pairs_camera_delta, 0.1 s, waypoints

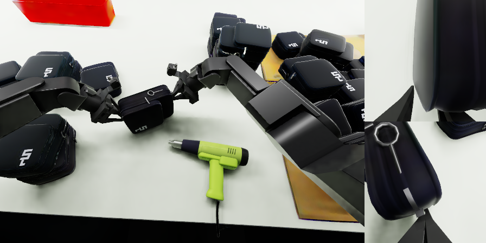R -33 -86 589, -72 40 57, -3 -84 55, 0. L -212 -21 559, 55 34 77, 44 66 -61, 30. Base. Camera 546, 0 -50 -87

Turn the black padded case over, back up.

R: position x=+0 y=-5 z=-10 rotation rx=+3.0 ry=-1.1 rz=+0.8 | L: position x=-2 y=-10 z=-8 rotation rx=+6.5 ry=-3.2 rz=+2.1 grip=+1 | base forward=+0 left=+0 turn_left=+0.0
